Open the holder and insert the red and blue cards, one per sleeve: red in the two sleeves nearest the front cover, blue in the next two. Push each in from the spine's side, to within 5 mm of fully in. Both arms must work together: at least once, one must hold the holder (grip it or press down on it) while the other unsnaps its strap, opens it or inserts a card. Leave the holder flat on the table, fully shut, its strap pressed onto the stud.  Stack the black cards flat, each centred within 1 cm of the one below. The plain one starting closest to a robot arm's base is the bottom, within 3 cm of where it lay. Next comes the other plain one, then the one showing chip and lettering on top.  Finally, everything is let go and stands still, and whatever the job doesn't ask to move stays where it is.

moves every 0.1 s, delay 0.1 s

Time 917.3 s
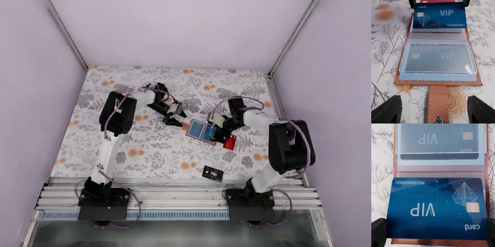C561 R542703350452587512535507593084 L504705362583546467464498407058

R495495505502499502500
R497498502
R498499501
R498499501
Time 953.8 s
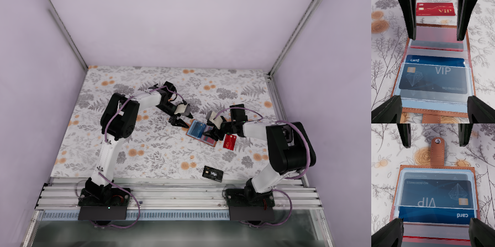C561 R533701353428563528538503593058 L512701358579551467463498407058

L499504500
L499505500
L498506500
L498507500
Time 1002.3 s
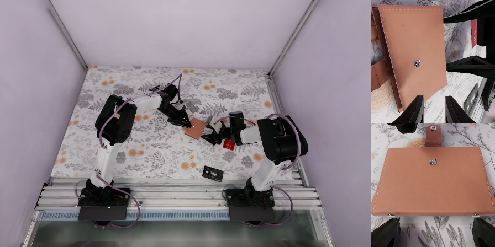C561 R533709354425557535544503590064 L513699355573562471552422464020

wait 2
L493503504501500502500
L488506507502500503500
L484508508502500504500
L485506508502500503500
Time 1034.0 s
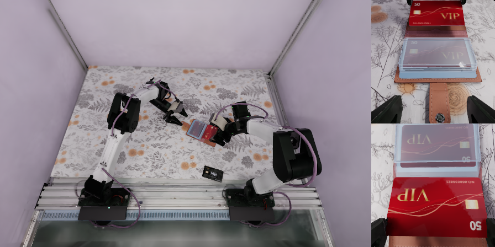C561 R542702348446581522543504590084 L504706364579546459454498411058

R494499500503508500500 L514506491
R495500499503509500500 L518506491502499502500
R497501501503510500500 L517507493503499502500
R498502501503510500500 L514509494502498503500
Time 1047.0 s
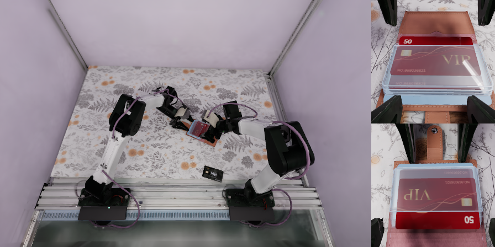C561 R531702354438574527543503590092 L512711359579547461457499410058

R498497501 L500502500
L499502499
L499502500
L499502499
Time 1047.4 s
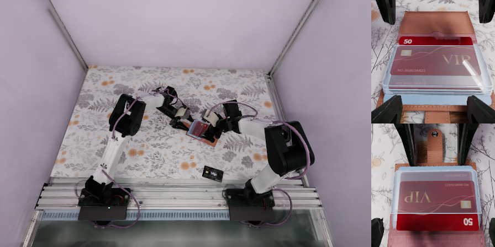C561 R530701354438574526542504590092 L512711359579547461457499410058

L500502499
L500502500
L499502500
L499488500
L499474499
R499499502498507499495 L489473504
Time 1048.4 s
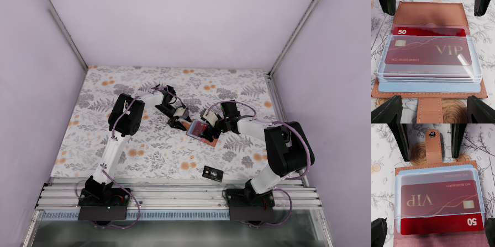C561 R529701354440575528550508586085 L508711360575552460456495410058

R503497507495524496500 L482468512500500490500
R503497508495527495500 L493468505501500491500
R502496508494529495500 L501469504501500491500
R502494509494531494500 L502469506502499490500
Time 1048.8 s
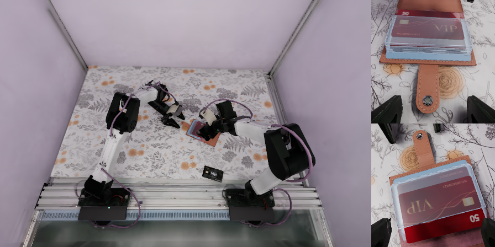C561 R528701355448579533565511575079 L501711362575552459456493410058

R503494509494532494500 L503469506502499490500
R505495508493533494500 L503469507502499490500
R507498506492533494500 L504469507502499490500
R508500504492533494500 L504471507502499491500
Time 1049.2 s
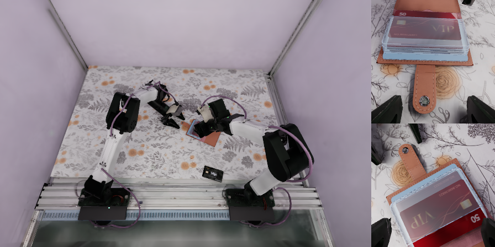C561 R526699357459582539581514557079 L501710362575552458455493411058

R509503503491533493500 L504474506501498491500
R509507502490533492500 L503479504501498493500
R509509501490533492500 L503482503501499495500
R510509501490533491500 L503486502502499497500
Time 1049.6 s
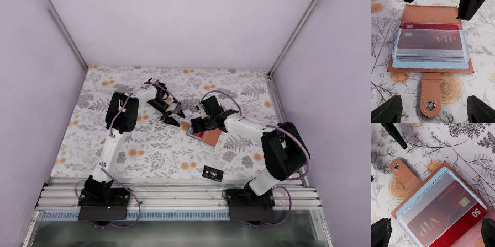C561 R524697358471586541593515534079 L501706363578547459456496410058

R511509500490533491500 L502493501
R511508500491533491500
R512508499491533490500 L500505499
R512508497491532490500 L500507499
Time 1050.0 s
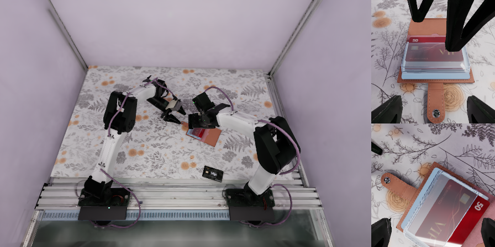C561 R523697360484591539599515507079 L502702364580546461456499410058

R512508497491532490500 L500507499
R513509496491532489500 L500505500
R513509495491532489500 L500505499
R513509495491531488500 L499505499
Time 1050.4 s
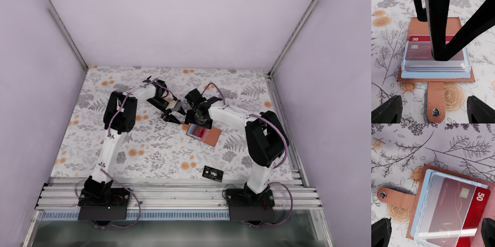C561 R522698361496594532597511480079 L502702364580546461456499410058

R514508493493524489500 L499504499
R516506492496516490500 L500503499
R517506491498509490500 L500503500
R515504493499506491500 L500503499
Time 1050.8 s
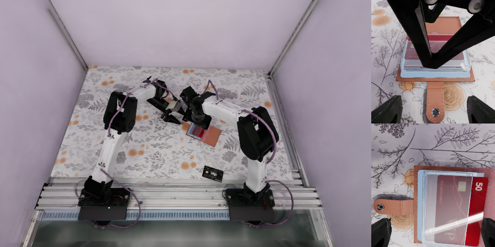C561 R522699361504597525592507461079 L502703364580546461457499410058

R513504496500504491500 L500503499
R512503497501503492500 L500503500
R511503498501502493500 L500503500
R508503500501501494500 L500503500
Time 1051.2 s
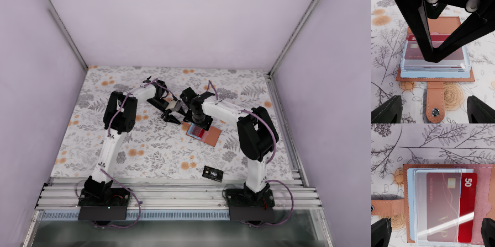C561 R524699360508597524591503458079 L502703364580546461457499410058

R506503500501501496500 L499503500
R504503500 L499503500
R501502499 L499502500
hold
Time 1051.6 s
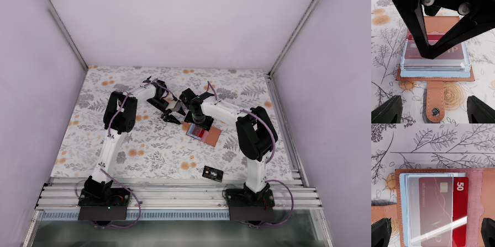C561 R525699360512596525590500457079 L502703364580546461457499410058

hold
hold
hold
hold
hold
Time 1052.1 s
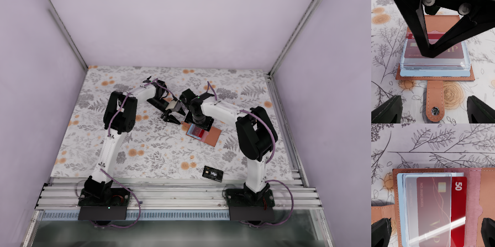C561 R526700359513596525590499457079 L501703364579546461457498410058

R498499501
R498498502
R498498501
R498498501
R498499501
R498505500
R498510500
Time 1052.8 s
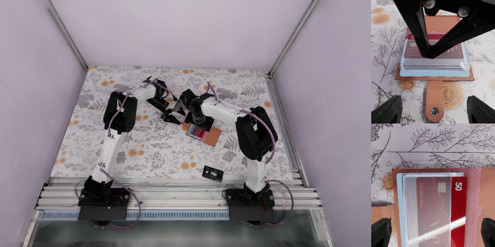C561 R526700359513596525590499457079 L501703364579546461457498410058

R498511499
R499513498499499500500
R498514499
R499515498
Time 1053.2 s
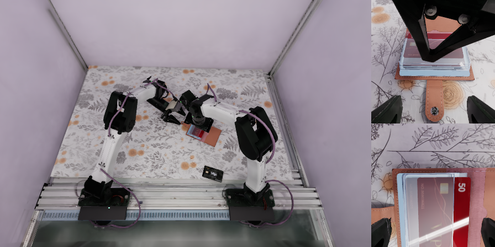C561 R525702359512596526590500457079 L501703364579546461457498410058

R499514498
R499512498
R499508499
R499508499
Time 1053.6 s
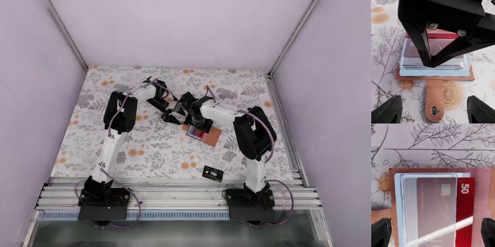C561 R525704359512596526590501457079 L501703364579546461457498410058

R500510498
R500511498
R500512497
R500513498
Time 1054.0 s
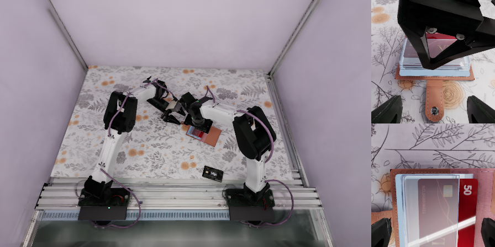C561 R525705359512596527590501457079 L501703364579546461457498410058

R500513498
R501511498
R501509498
R501507498
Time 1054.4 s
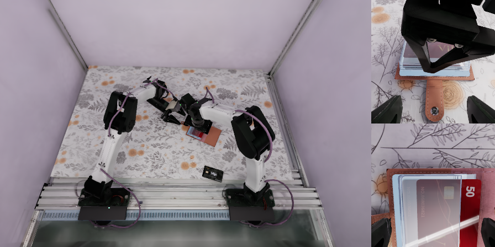C561 R525706359512596526590501457079 L501703364579546461457498410058

R500506498
R500506498
R501506498
R500504498
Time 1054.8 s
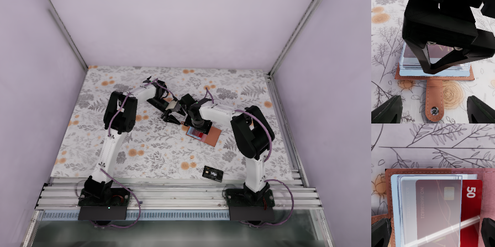C561 R525707359512596526590500457079 L501703364579546461457498410058

R500502498
hold
hold
hold
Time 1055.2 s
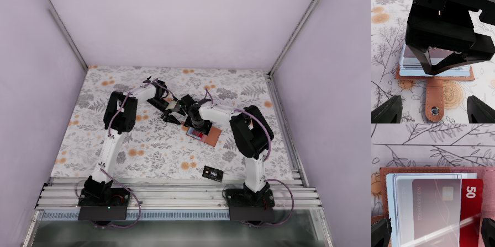C561 R525708359513596525590499457079 L501703364579546461457498410058

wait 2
R499499501500499500495
R499499501500499500495
R498499501500499500492
R497499502500499500492
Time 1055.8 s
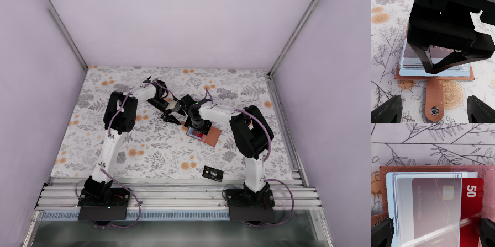C561 R525708359512596525590499457074 L501703364579546461457498410058

R497499502500500500492
R497499502500500500492
R498499502500500500492
R498499502500500500492
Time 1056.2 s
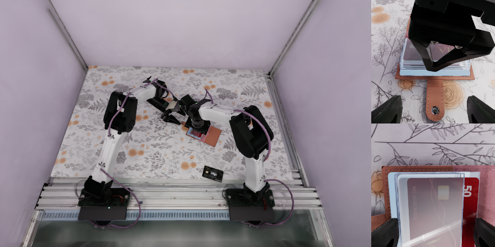C561 R525708359512596525591500458063 L501703364579546461457498410058

R499499502500500500492
R499498502500500499492
R499498502500500499492
R501499501500500499492
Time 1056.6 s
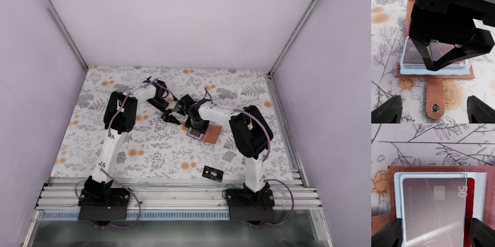C561 R524708359511596525591501458057 L501703364579546461457498410058

R502499500500500499492
R503499500500500499495
R503499500500500499495
R503499500500500499506
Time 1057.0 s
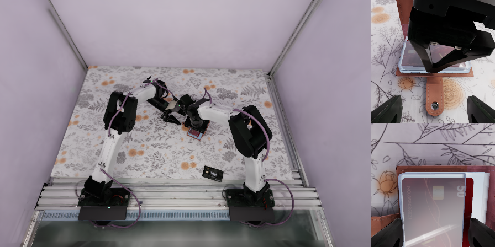C561 R523708360511596525591501458056 L501703364579546461457498410058

R503499500
R503499500
R503499500
R503499500
R502499500
R502499500
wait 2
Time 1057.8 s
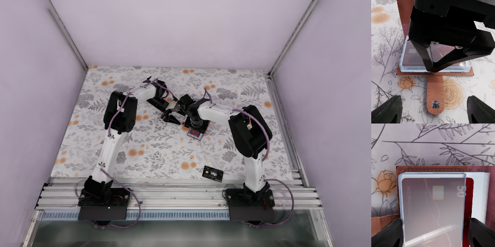C561 R523708359511596525591500458056 L501703364579546461457498410058

hold
R500499500501500500523
R500499500501500500523
R500499501501500501516
hold
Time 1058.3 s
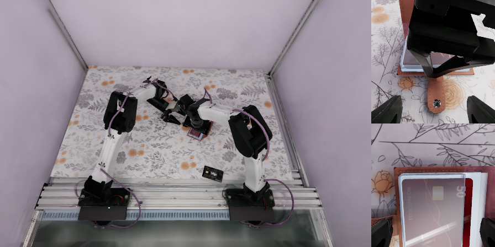C561 R524708359512596525591499458077 L501703364579546461457498410058

hold
R498499500
hold
hold
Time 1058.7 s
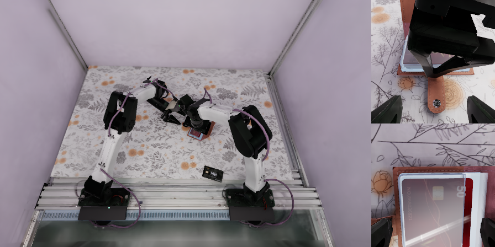C561 R524708359513596525591499458078 L501703364579546461457498410058

hold
hold
R498499500
R498499501
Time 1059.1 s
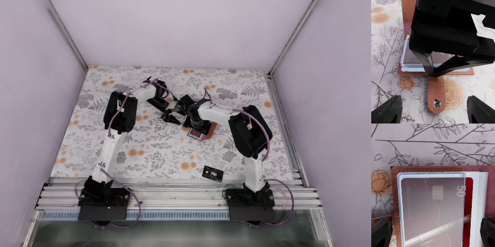C561 R524709359513596525591498458078 L501703364579546461457498410058

R498499501
R498499501
R497499501
R498500501
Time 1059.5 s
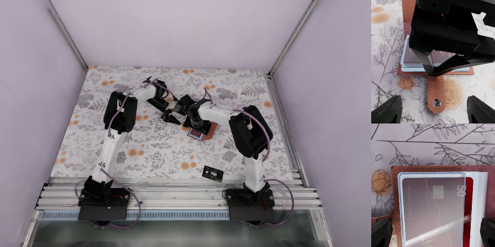C561 R524708359512596525591499458078 L501703364579546461457498410058

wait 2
R499491500
R499483500
R499475500
R499468500
R499474501
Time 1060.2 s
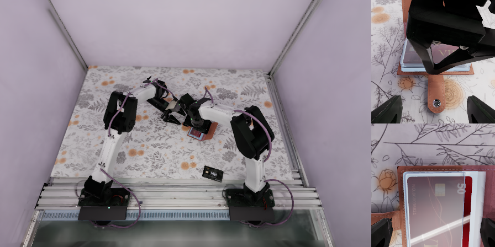C561 R524705359511596526591500459078 L501703364579546461457498410058

R500483499
R501493498
R502497498
R501497499
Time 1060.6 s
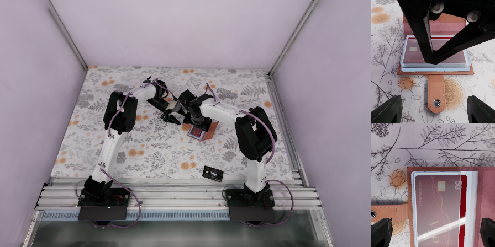C561 R524700359511596526591501459078 L501703364579546461457498410058

R500497500
R499497500
hold
hold
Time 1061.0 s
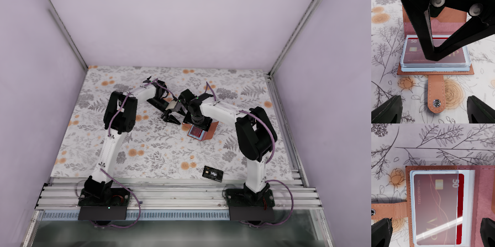C561 R524699359511596526591501458078 L501703364579546461457498410058

R501502500
R501503500
R500503500
R499502500
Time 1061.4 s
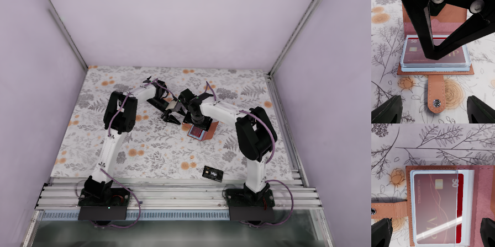C561 R524699359511596525591500458078 L501703364579546461457498410058

R500502500
R501492500500500499495
R503481499500500499495
R504471499500499500492
R506465498500499500492
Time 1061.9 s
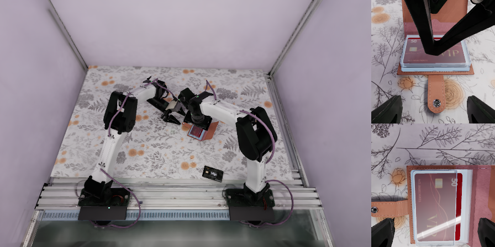C561 R524697359512596525591500459073 L501703364579546461457498410058

R512467490499498507492 L501498498494496502495
R519470484499498514492 L502496496489492505495
R526477478498497520492 L503495495483488508492
R527485475497496523493 L504491494481485510492
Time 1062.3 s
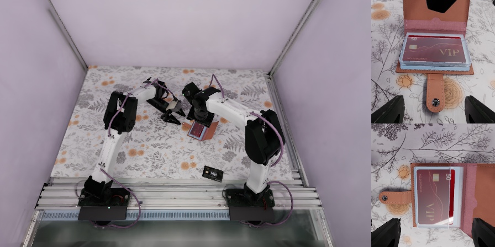C561 R527689357505597524591506459061 L501705363579546460460491409053

R519492478497495525500 L506482497482484510492
R513496480498494527500 L508477498484484510492
R511499481498493527500 L508478499484484510492
R511499481499493528500 L506484498483483511492
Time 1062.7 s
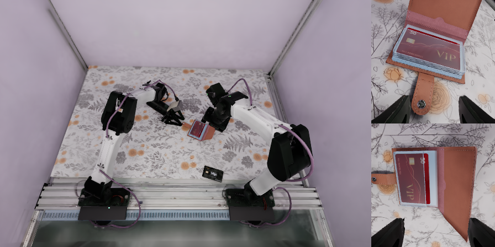C561 R538686349484597520587523457057 L503703361580546462474469408042

R504507488501493522500 L505490498482483512492
R497516493503493517500 L505492498482483512492
R491523498504494511500 L506491499483483512492
R491527501505495509500 L506490498483483512492
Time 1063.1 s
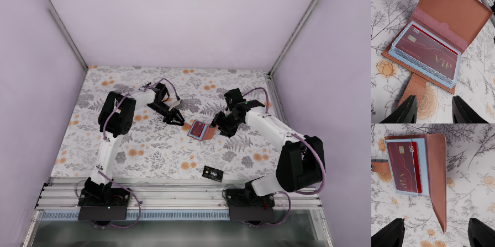C561 R543689345467593518582538458057 L504702359580547464491449414031

R492518504505496507500 L506490499483483512492
R494510506505497505500 L505491499484482512492
R495505506504498504500 L505493499484482512492
R497505504503499503500 L504494498483482512492
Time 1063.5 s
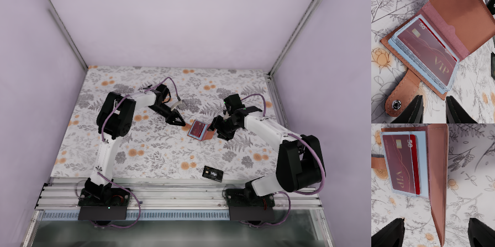C561 R541693345462591519582542461057 L506702357580550466510433426020

R498506501501499503500 L506494500484483511492
R498506500 L505495500484483511493
R499505499 L505497499484483511495
R499503500 L505497498484482512495
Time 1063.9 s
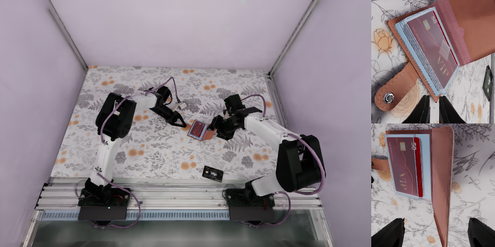C561 R541694345460590520581544462057 L508703356579552467528423443009

R499502500 L505498498484482511495
L505497499484482511500
L506498501491486509500
L507497502497490506500
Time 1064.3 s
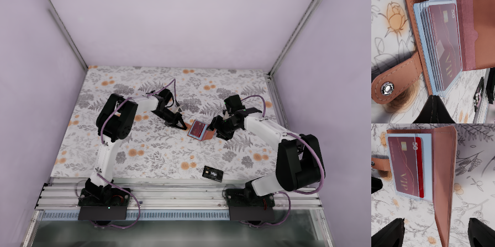C561 R541694346459589520581546463057 L509705355577555468544418464000

L508497502501494504500
L508497502504496503500
L509496504505497502500
L508497503506498502500
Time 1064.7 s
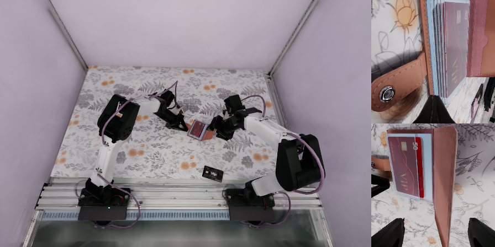C561 R540694346459589520581546463057 L511707354576557469549418470000

L506497503505498502500
L504496503505498501500
L502495504505498501500
L501495504504498501500
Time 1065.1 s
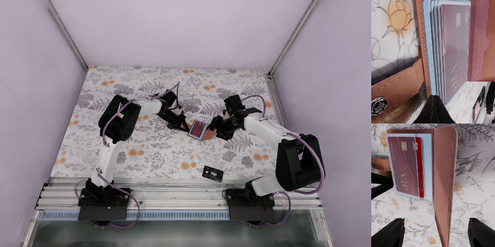C561 R540694346459589520581546463057 L513708354575559470551419469000

L501495504504498501500
L502494504504498500500
L502494503504499500500
L502492503504499499500
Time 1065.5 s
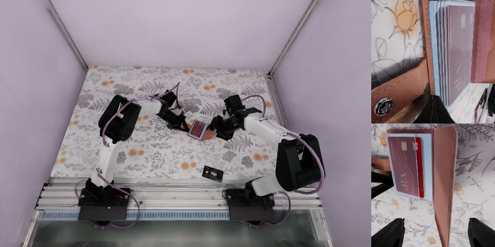C561 R540694346459589520581546463057 L513708354575560471552420469000

L502493503503500499500
L501496502
hold
L499502500
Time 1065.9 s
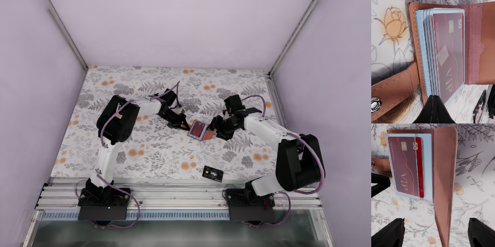C561 R540694346459589520581546463057 L513706354576560474551421467000

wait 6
L500505500
L501508499
L501511499
L501514499
R496501502 L501514499
R492501504501500501500 L501514499
R489501506502500502500 L501514498
R486499509503500503500 L500514498
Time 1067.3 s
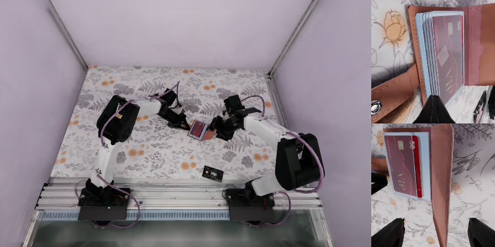C561 R541695345460589519581545462057 L513706355576560474551421466000

R481496511505500505500 L500514497
R478494512505500507500 L500514497
R476492514506500508500 L500512497
R475491514506500509500 L500508497
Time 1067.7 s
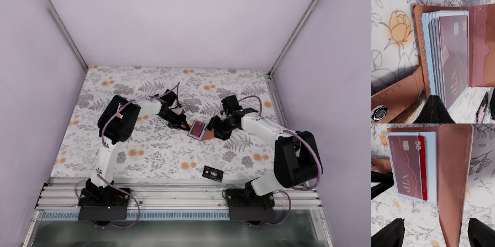C561 R538696346458589520580546462057 L514708355576560474551421467000

R468491516506500511500 L499495498
R462491519507500512500 L498486498
R460491520507500514500 L487481507499500499500
R460490521509500516500 L476477516498500498500
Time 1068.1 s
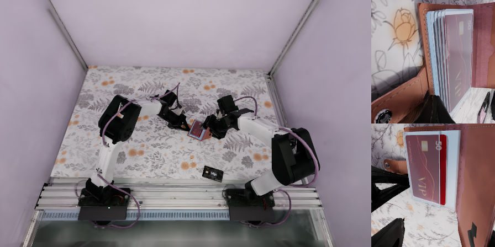C561 R532697349453586522577552463057 L514709355576560474551421467000

R465487521509500516500 L472475520498501497500
R466492519510500517500 L467477530499501495521
R466498517510499518500 L466484531498502494521
R472499513509499515500 L475492517496503496516
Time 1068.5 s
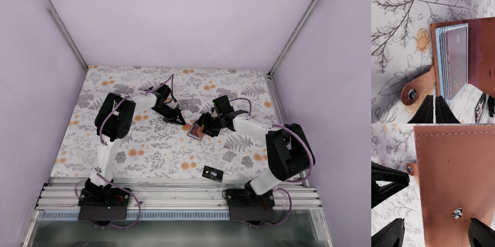C561 R524697353445579527571561465057 L506704363577559475551421467012

R481501510508499514495 L484494504495503497500
R490500508509499514495 L493491494496503497500
R496503506510498514492 L499487494498503496500
R499506504509499513492 L501487497499502496500
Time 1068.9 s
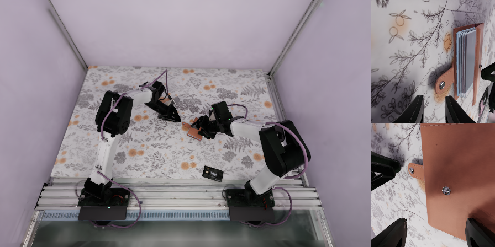C561 R521703353438573529565569467051 L501706367576559473551420469020

R499501507508499511492 L501487498499502496500
R499502507507499508492 L501488499499501497500
R501505506506500505492 L501490500
R501505505504500503492 L500494500
